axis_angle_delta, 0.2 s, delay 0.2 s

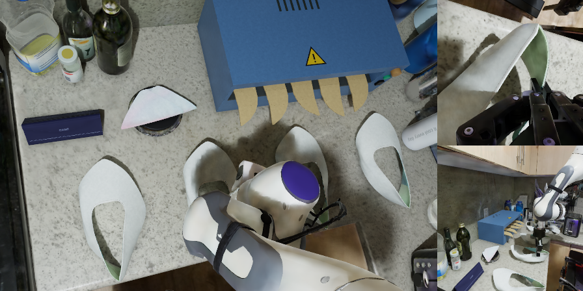R 365 18 75, -12 20 -97, -43 87 23, 5. Camera 301 203 953, 27 -23 -94, -6 -97 22

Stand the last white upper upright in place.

position: 0.3 -0.7 -1.4; rotation: -0.28 -0.56 0.78 2.0; gripper: 0.0
